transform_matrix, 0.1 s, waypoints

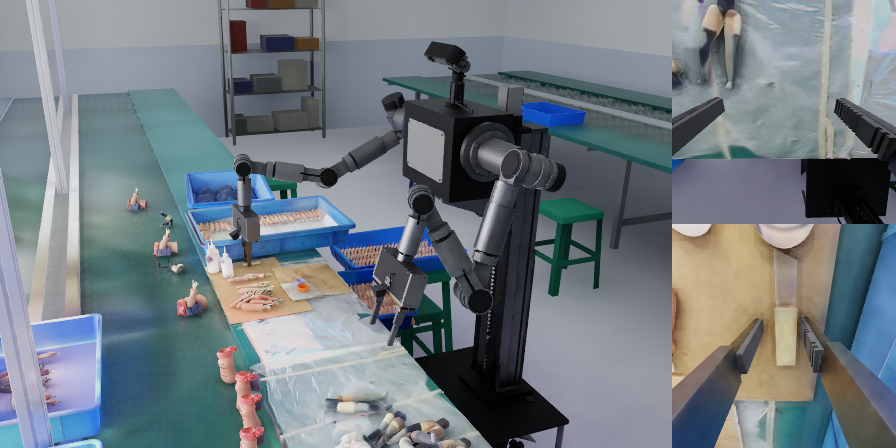R 541 -336 23, 1 0 -100, 7 -100 0, 31. L 389 397 125, 28 -2 -96, 0 -100 2, 92. Camera 943 1614 869, -32 -88 -34, -94 34 0
right matrix: 0.997 0.074 0.005 0.541 0.074 -0.997 0.001 -0.336 0.006 -0.001 -1.000 0.023; gripper: 0.031
left matrix: 0.960 0.000 0.278 0.389 0.006 -1.000 -0.020 0.397 0.278 0.021 -0.960 0.125; gripper: 0.092

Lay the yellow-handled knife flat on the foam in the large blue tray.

right matrix: 0.998 0.067 0.007 0.541 0.067 -0.998 -0.003 -0.336 0.006 0.003 -1.000 0.012
left matrix: 0.960 0.000 0.279 0.389 0.006 -1.000 -0.020 0.397 0.279 0.021 -0.960 0.125
